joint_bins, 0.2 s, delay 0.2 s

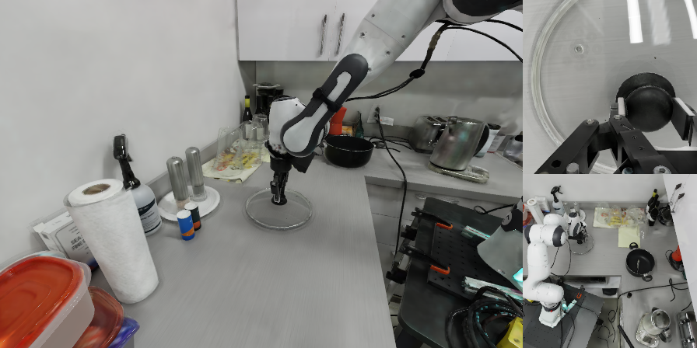R joints 12 37 -3 -112 0 149 -5, 607 98 54, 0 -1 -100, -25 97 -1, 45. Camera 253 641 494, 55 -68 -48, -78 -63 1

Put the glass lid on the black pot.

127 106 127 126 127 108 126 15
